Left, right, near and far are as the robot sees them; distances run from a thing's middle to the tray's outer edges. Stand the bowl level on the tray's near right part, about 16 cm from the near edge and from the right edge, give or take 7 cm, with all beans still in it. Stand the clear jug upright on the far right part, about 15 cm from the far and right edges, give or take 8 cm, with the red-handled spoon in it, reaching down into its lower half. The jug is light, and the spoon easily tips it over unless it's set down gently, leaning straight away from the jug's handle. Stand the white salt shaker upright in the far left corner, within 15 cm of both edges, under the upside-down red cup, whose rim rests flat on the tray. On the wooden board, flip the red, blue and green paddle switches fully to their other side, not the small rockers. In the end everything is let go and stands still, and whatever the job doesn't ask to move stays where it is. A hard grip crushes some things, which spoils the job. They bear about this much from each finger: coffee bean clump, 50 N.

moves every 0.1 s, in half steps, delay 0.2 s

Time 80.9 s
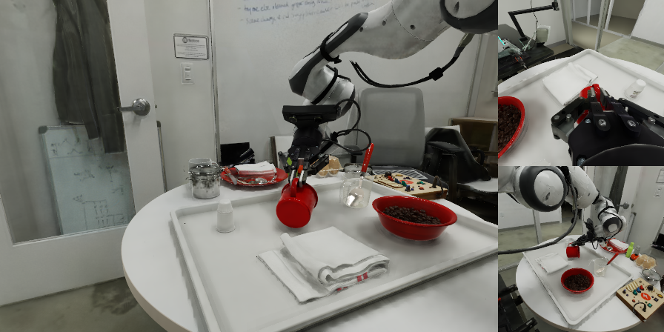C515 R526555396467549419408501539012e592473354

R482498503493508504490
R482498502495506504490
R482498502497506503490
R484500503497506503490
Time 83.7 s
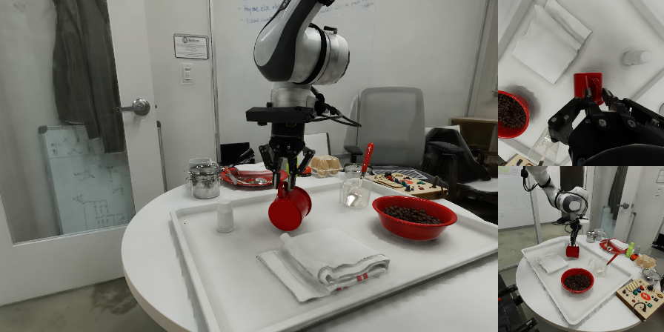C515 R519559400495600492412499547025e578432319

R538486480550494472500
R534488481550494474500
R533488483550494474500
R530492488550494472500
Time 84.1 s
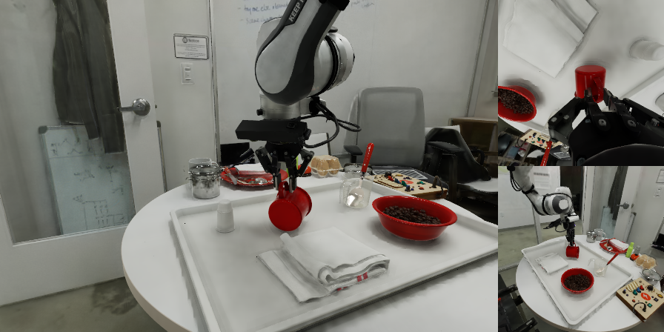C515 R520559399510598519412499547025e572430308

R527498494550494472500
R525500499552494471500
R523500505552494471500
R521496508548494472500
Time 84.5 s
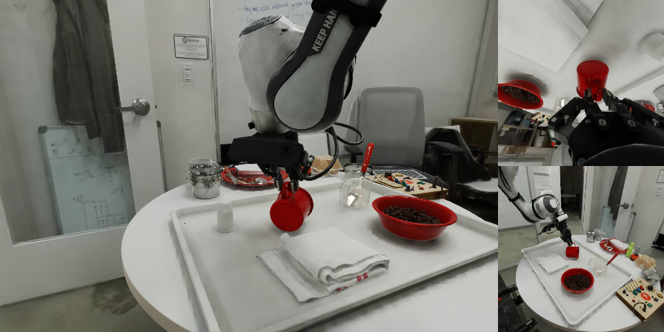C515 R521559396523587544412499548025e564434293

R521494512542494474500
R521490514529492480500
R521486519519494486500
R521482519510494491500
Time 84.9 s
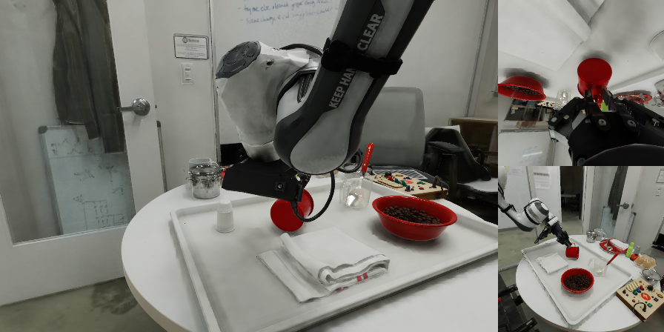C515 R521560395531574559412498548025e556441282

R520482517504494492500
R519484515502494493500
R516484512502494493500
R513488508501494496500
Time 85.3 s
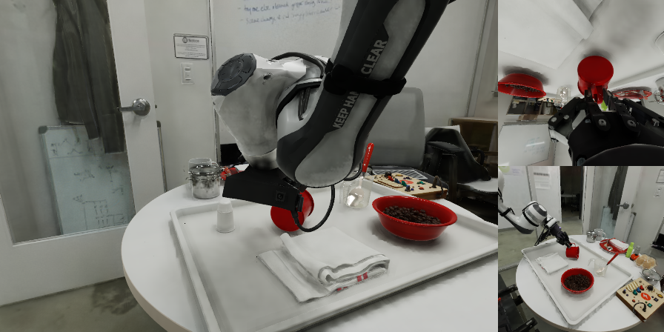C515 R522560396532570563412498547026e554445278

R511492501
R509496495
R506498492
R502498493
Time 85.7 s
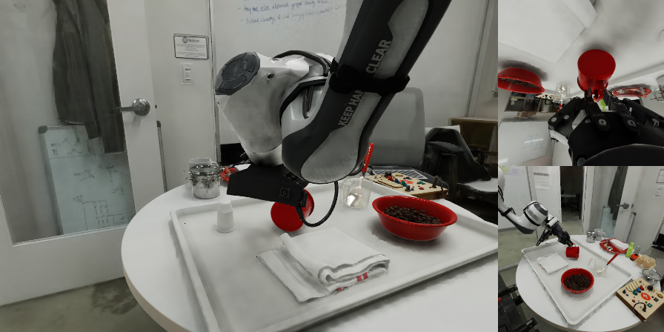C515 R523558398533569565411499546026e554444278

R500498494
R499498496
hold
hold
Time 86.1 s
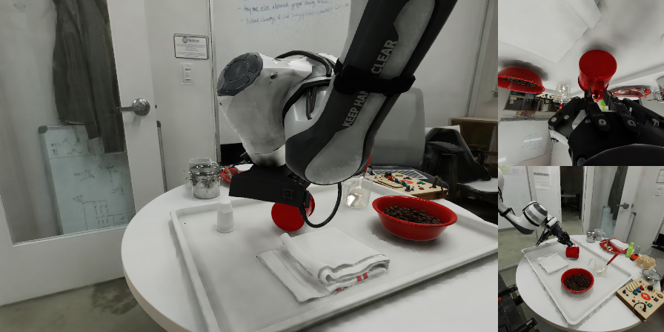C515 R524558397532568565411500545026e554444277

hold
hold
hold
hold
hold
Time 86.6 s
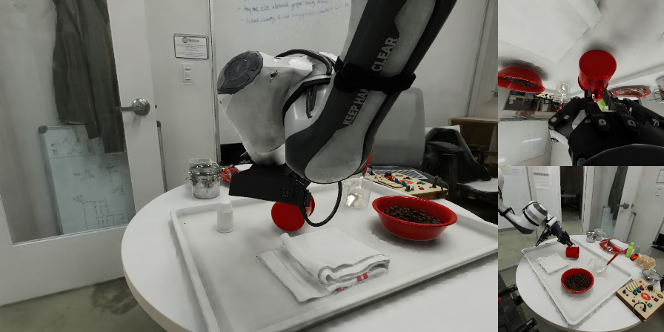C515 R524558397532569565410500544026e555444277

hold
hold
hold
R500502500500502500474
R500504500500502500474
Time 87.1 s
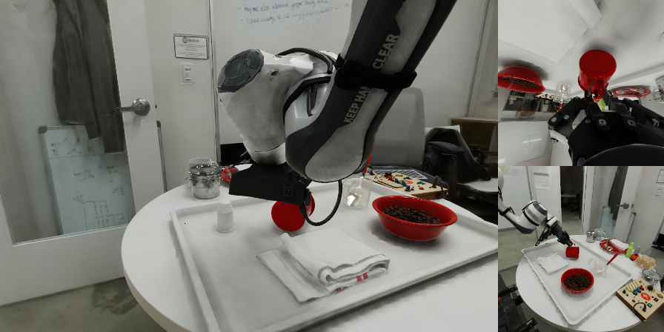C515 R524558397532569565410500544026e555443277

R500504500500502500477
R500504500500502500487
R500504500500502500487
R500504500500502500487
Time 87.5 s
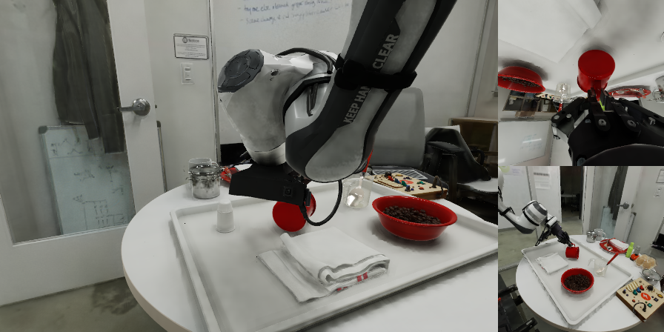C515 R524558397532569565410500544012e555443278

R501482504491504505490
R502460508482506510490
R498444513469508516490
R494432514461512523490
R486430515454512527490
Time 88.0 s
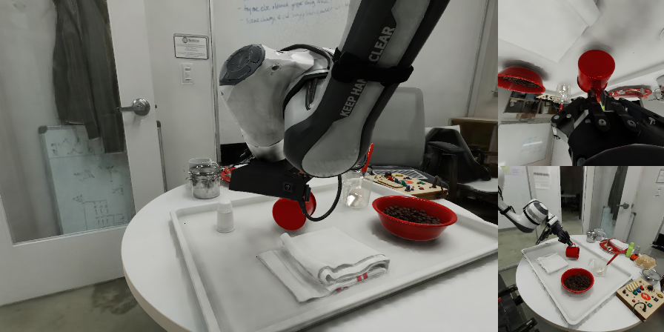C515 R524557398532572562411499546012e557441280

R481434512451512530490
R478440511451512530490
R478446509453512530490
R477454507455512529490
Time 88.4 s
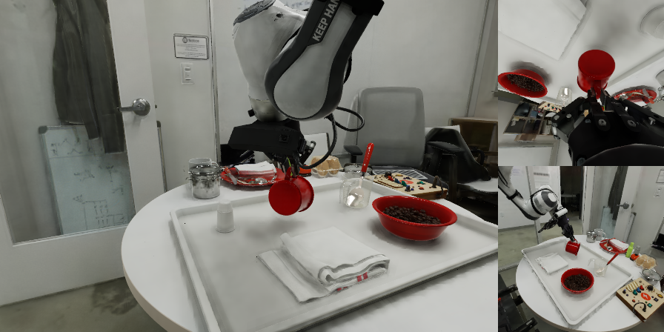C515 R523548401524587543415498553013e567430292

R477460507454510527490
R473472506456510526490
R471480507456510526490
R464492505456512528490
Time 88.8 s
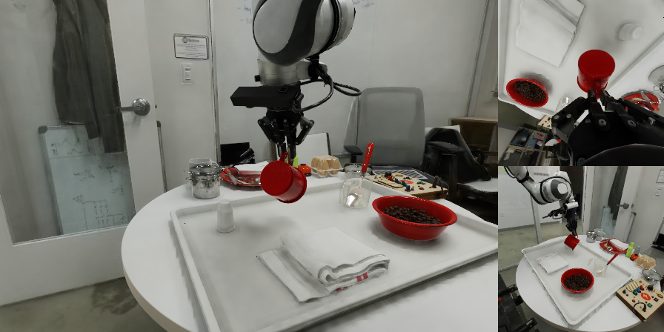C515 R521541403511597520419497559013e576425303

R459500504457512530490
R456512506459512530490
R454522506459512530490
R451532509461512529490
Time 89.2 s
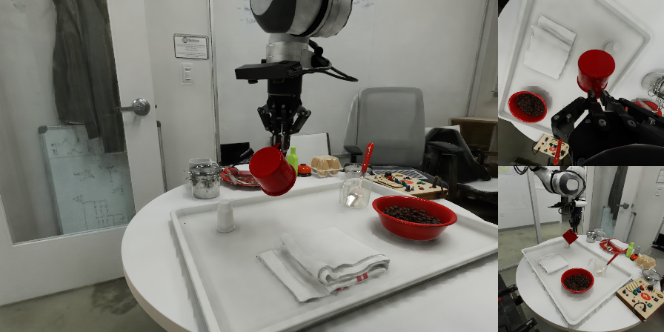C515 R516536403493600498424496564013e580425311

R449538510459512530490
R449540510459512530490
R449540510459512530490
R444544509459510530490
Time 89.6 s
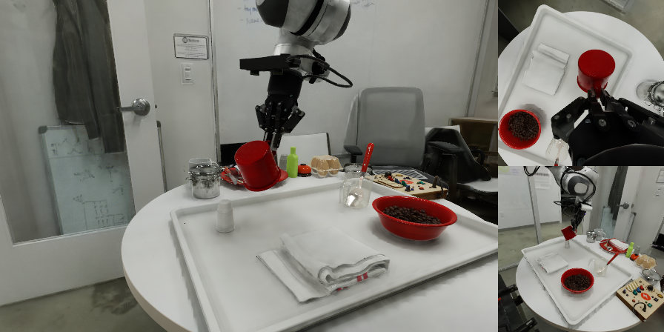C515 R510536403474594480429495570013e582429319

R441548506458510532490
R439554505462510531490
R444556503466510525490
R450556501471508522490
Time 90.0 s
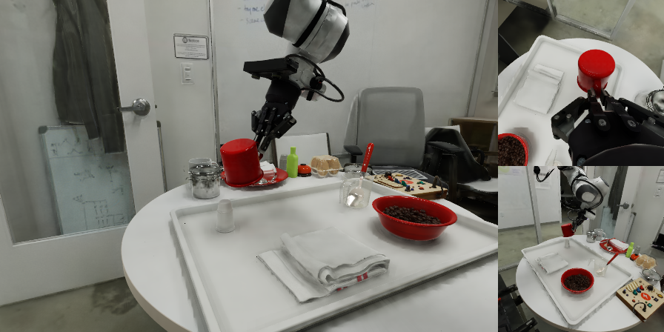C515 R502537404455582465434496575013e583436328

R463548497479504513490
R474548496483502507490
R482548495486502502490
R486548494486502502490
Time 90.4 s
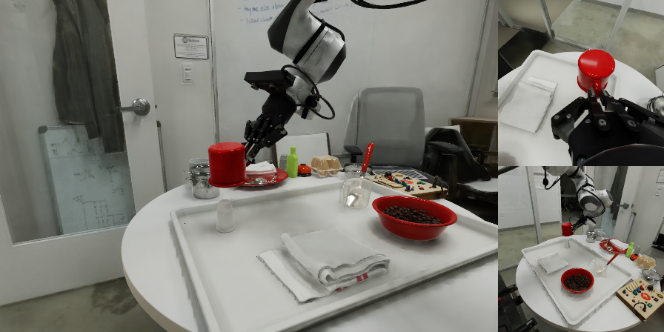C515 R496541404444572459437496578012e583442335

R489550493487502500490
R492552494487502500490
R492552494487500500490
R492552494488500502490
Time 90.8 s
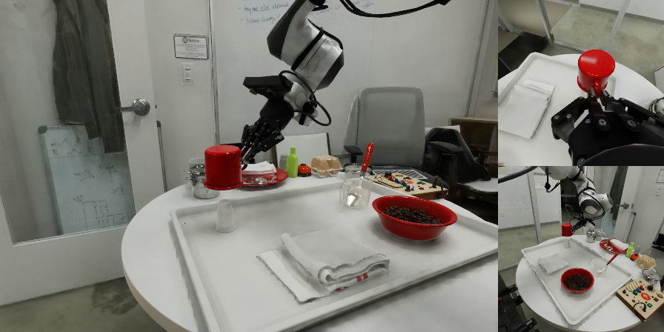C515 R494543404442569457438496578012e583445337

R494546494489500499490
R496542493491500499490
R498536492491500497490
R498532492491500497490
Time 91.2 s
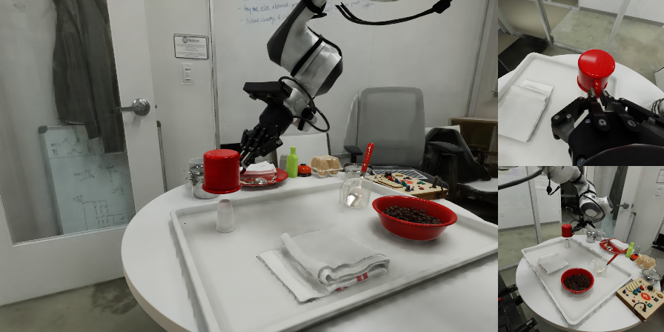C515 R493545405441568456438496579012e582447338

R500532492491500497490
R500534492491500497490
R500532494492502496490
R499524498495502497490
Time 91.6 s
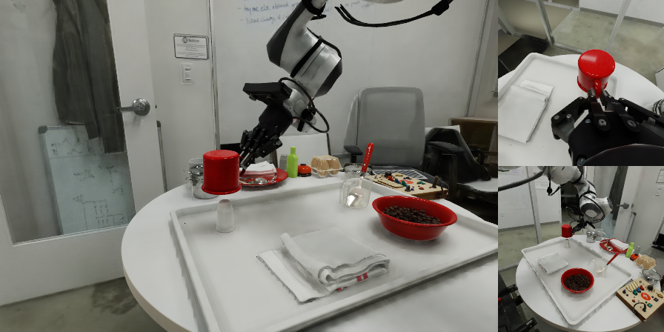C515 R493546404441567455438497578012e582448338

R498510501
hold
R498492501
R500492500
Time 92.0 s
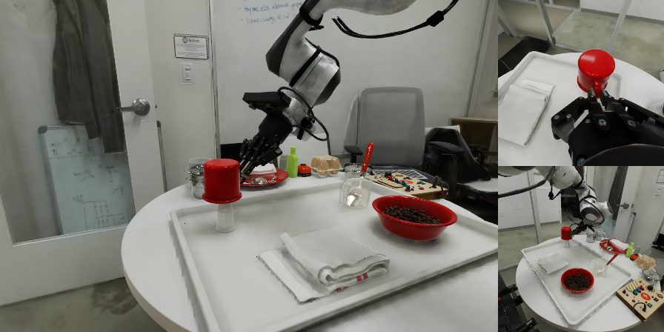C515 R493551404441567454438499578012e581451340

R501496497
R503498497
R503498497
R503498497
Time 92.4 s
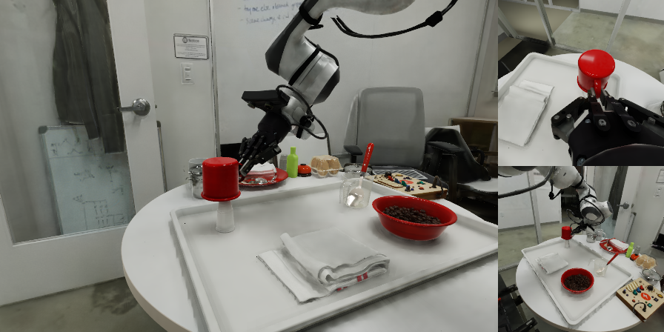C515 R493550404441567454438500579012e581451340

R503498497
R503498497
R503498497
R502520499
R503540501
R501564504499500498490
R499580509
R495570512
R491566518
R490558520507500502490
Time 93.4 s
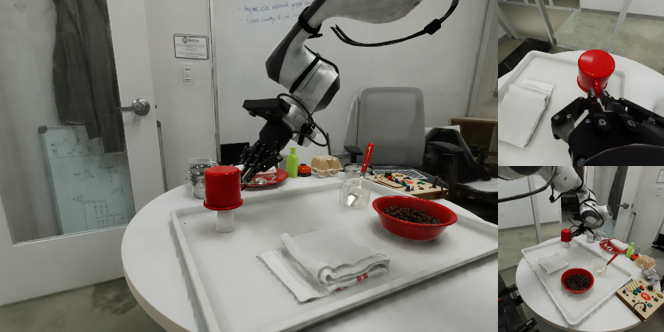C515 R494556403442566452439503579012e581454341

R490554520507500502490
R489544518508500504490
R489542518508500504490
R489538518508500504490
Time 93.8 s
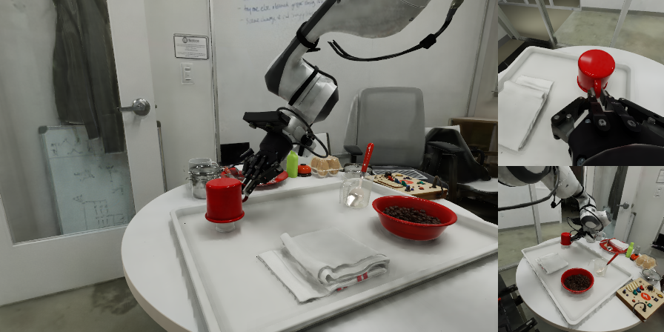C515 R494563402443566452439505579012e580458342

R489538518508500504490
R489538518508500504490
R489538518508500504490
R489536518508500504490
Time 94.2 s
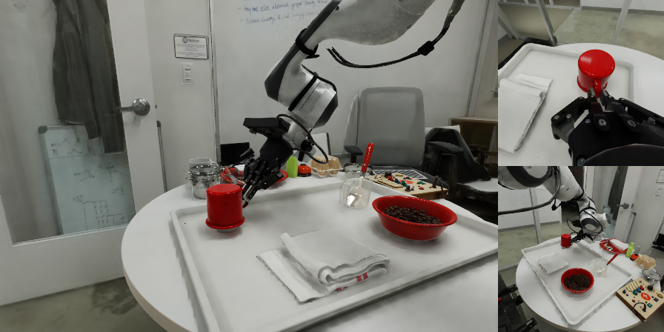C515 R495566402443566452439505579012e580460343

R489530518508500504490
R489524518508500506490
R489520518508500506490
R489518518508500504490
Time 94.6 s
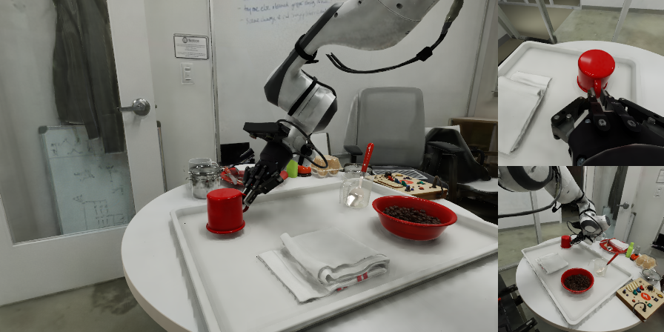C515 R495568402443566451439505579012e580462344

R489520518508500504490
R488520516508500504490
R492518513508500504490
R494514508
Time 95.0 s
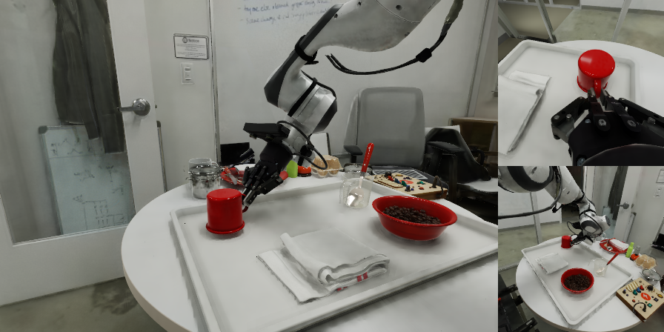C515 R494569403443567452439504579012e580462344

R497508505503500501522
R499502503500500500522
R500498500500500500522
R502498499500500500513
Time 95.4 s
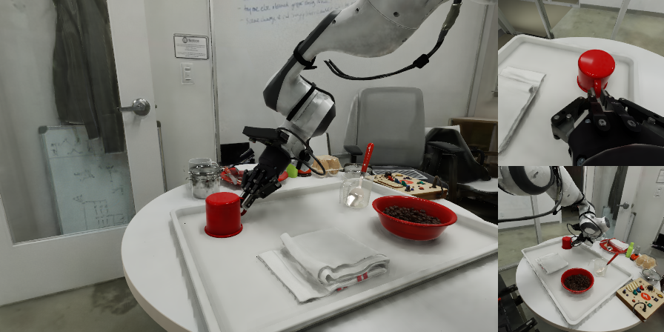C515 R493572404442567454439501579017e579464344

R503500497
R503502495
R503502495
R503502495
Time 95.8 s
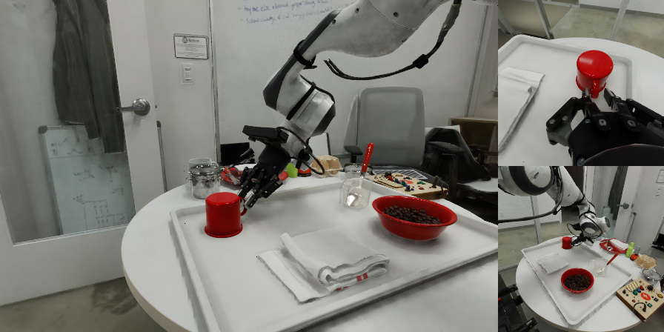C515 R493571405441567454439501579034e579464344

R503502495
R503502497
R503502497
R503500497
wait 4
R513482508
R527468519
R541438531500500500511
R553410536499498498511
R550388526499496498533
R545376515499496496525
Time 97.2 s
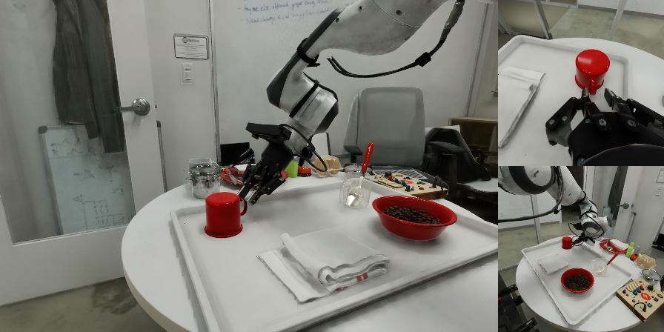C515 R495568408440566455440500580041e581463345

R532390502498496492538
R527408492495498491529
R520444485495498491520
R520474483495498491511
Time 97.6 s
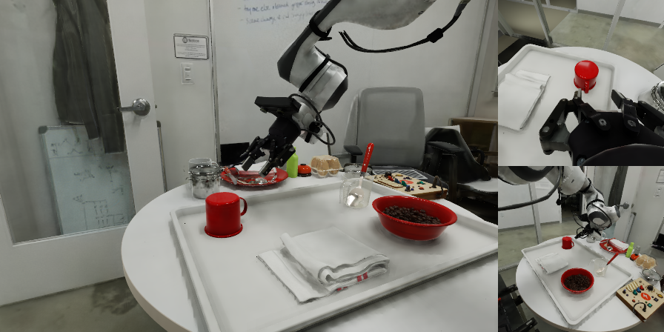C515 R499551413439565456440497580068e585456345

R520492483494498489500
R519498486494498489500
R517498488495498491500
R515496489497498490500
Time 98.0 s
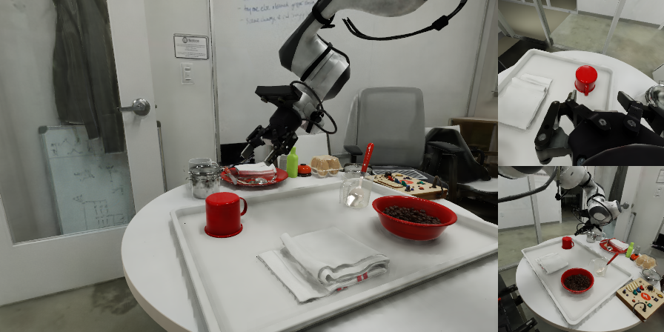C515 R500547413439565456439497579084e586452343

R512494492498500492500
R509494495
R505494494
R501498496
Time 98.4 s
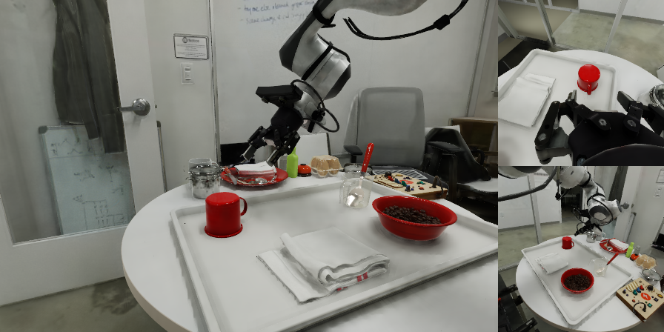C515 R502547412441566454439500579084e586452343

R499502496
R497504499
R498504501
R499502503
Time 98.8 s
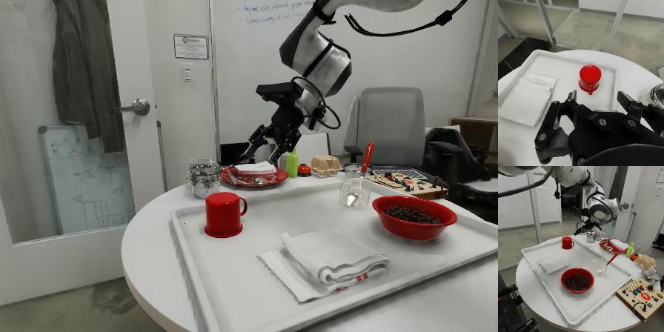C515 R502546411442567454439501579084e586451343

R499502504
R499502504
R499502504
R497500503
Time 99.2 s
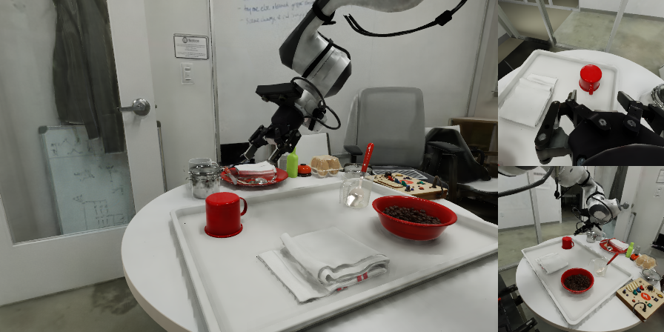C515 R502546411442567454439502579084e586451342

R497500503
R497500503
R497500503
R497500503
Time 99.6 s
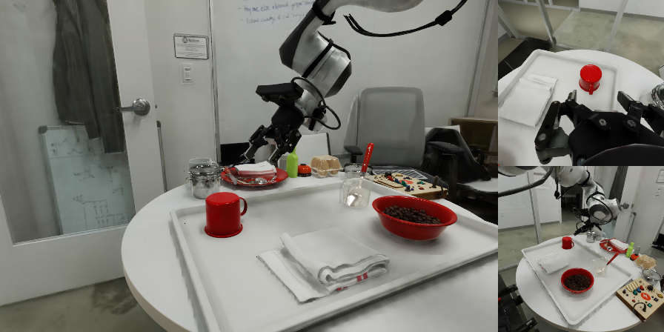C515 R502546411442567454439502579084e586451342

R497500503
R497500503
R497500503
R497500503
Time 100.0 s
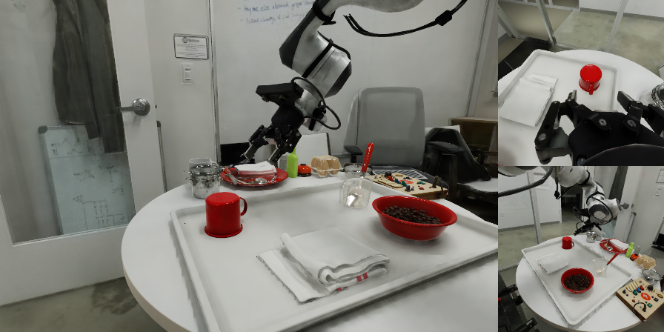C515 R502546411442567454439502579084e586451342

R497500503
done
